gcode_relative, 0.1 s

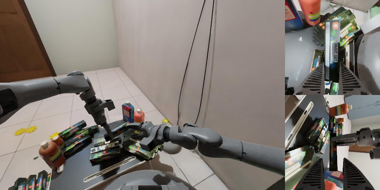R 485 97 180, 47 75 -47, 27 38 88, 62. L 504 221 136, -10 -30 -95, -87 -44 23, 43. Base. Camera 37 27 713, 84 0 -54, 0 -100 0

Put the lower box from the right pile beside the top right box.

T1 G91 G1 X0.0 Y0.0 Z0.0 A0.0 B0.0 C0.0 S63.4
T2 G91 G1 X-0.4 Y0.7 Z-0.4 A0.0 B0.0 C0.0 S40.2
